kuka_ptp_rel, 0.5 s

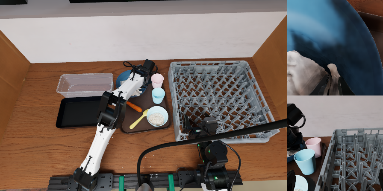R joints 5 1 2 -5 -2 4, 243 -232 200, 99 9 -8, 9 -99 -7, 91. L joints -29 151 130 -46 -15 -44, 553 6 36, 49 6 -87, 30 -95 10, 8. Camera -13 2 849, 50 -1 -87, -3 -100 -1

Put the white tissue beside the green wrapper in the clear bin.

L: PTP_REL {A1 0.01, A2 -0.14, A3 -0.25, A4 0.10, A5 0.00, A6 0.00}
L: GRIP(1.1)
